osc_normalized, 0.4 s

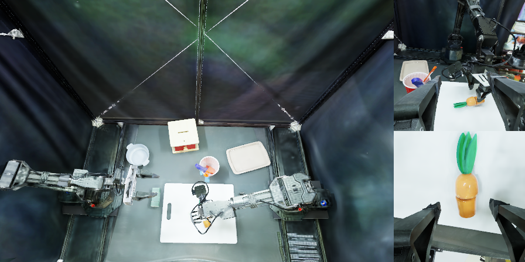R -90 -44 78, 1 1 -100, 28 -96 -1, 62. L 3 159 290, 0 -100 1, -98 0 17, 62. Camera -165 8 1134, 44 -1 -90, 2 -100 2

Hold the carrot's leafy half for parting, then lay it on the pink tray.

[0.006, 0.002, -0.189, 0.010, -0.008, 0.010, -1.00, -0.270, -0.148, -0.169, 0.357, 0.218, -0.169, -1.00]
